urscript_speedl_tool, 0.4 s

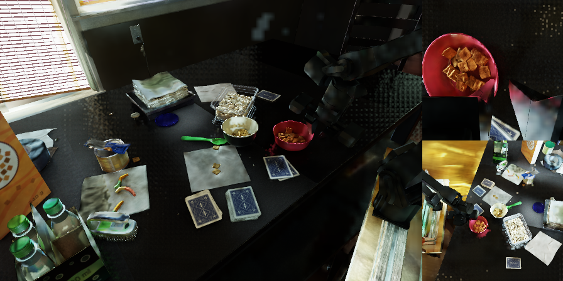R 272 435 564, -5 95 30, 68 25 -69, 16. Camera 503, -3 61 79, 100 6 0

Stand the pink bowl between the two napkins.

speedl(in_tool([-0.004, -0.006, 0.069, 0.01, -0.04, -0.06]), a=5)
rq_move(203)
